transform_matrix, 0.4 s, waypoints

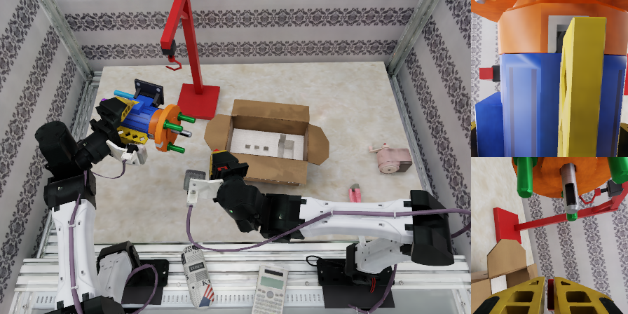R 203 60 299, 89 42 -18, 28 -20 94, 5. L 289 254 329, 80 -58 -14, -13 6 -99, 86. Camera -169 3 956, 49 2 -87, 0 -100 -2
right matrix: -0.361 0.282 0.889 0.203 0.884 -0.199 0.422 0.060 0.296 0.939 -0.177 0.299; gripper: 0.005
left matrix: -0.586 -0.131 0.799 0.289 -0.810 0.064 -0.583 0.254 0.026 -0.989 -0.144 0.329; gripper: 0.086

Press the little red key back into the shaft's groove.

right matrix: -0.447 0.184 0.875 0.194 0.873 -0.123 0.472 0.100 0.194 0.975 -0.105 0.317; gripper: 0.000
left matrix: -0.587 -0.131 0.799 0.289 -0.809 0.063 -0.584 0.254 0.026 -0.989 -0.143 0.329; gripper: 0.046
